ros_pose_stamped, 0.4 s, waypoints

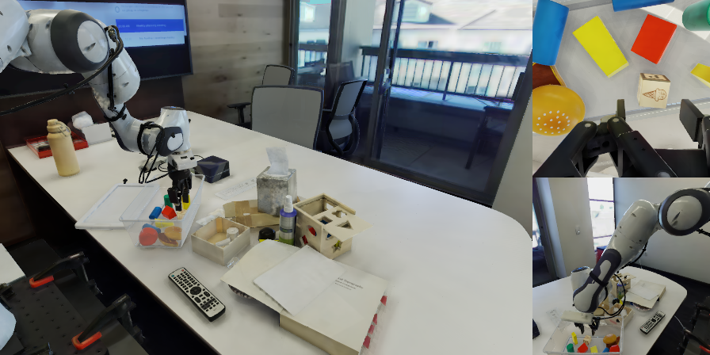R 618 271 67, -3 5 -100, 88 47 0, 54. Camera 41 -599 649, 69 58 -43, 64 -77 -1
pose: {position: {x: 0.6176, y: 0.2709, z: 0.0674}, orientation: {x: -0.517, y: -0.856, z: -0.014, w: 0.023}}
gripper: {position: 0.0543}

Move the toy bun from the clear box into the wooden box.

pose: {position: {x: 0.5520, y: 0.2223, z: 0.1366}, orientation: {x: -0.470, y: -0.879, z: 0.067, w: 0.049}}
gripper: {position: 0.0537}
